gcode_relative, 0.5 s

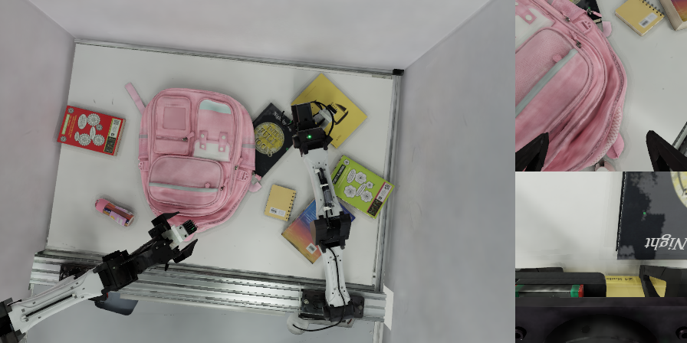R 560 -278 14, 29 -21 -93, 60 80 0, 91. L 209 87 140, 44 -44 -78, -77 -63 -8, 96. Camera 357 -126 1174, 4 1 -100, 10 -99 -1

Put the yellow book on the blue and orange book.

T1 G91 G1 X13.2 Y-13.7 Z1.1 A-0.9 B-0.9 C3.1 S90.6
